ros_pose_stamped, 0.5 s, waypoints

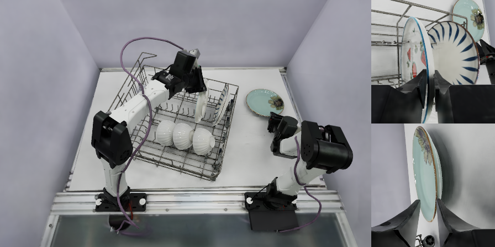R 388 -393 60, 84 -38 -38, -43 -3 -90, 26. L 423 -36 235, 59 -55 -59, -26 -82 50, 7. Camera -111 43 856, 50 0 -87, -1 -100 0
right_pose: {position: {x: 0.3881, y: -0.3929, z: 0.0599}, orientation: {x: -0.519, y: 0.650, z: -0.494, w: 0.252}}
right_gripper: {position: 0.0261}
left_pose: {position: {x: 0.4226, y: -0.0357, z: 0.2350}, orientation: {x: 0.892, y: -0.032, z: 0.342, w: 0.295}}
left_gripper: {position: 0.0075}

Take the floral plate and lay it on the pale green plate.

right_pose: {position: {x: 0.3454, y: -0.3792, z: 0.0629}, orientation: {x: -0.558, y: 0.651, z: -0.462, w: 0.227}}
right_gripper: {position: 0.0439}
left_pose: {position: {x: 0.4240, y: -0.0379, z: 0.3600}, orientation: {x: 0.829, y: -0.177, z: 0.412, w: 0.333}}
left_gripper: {position: 0.0000}
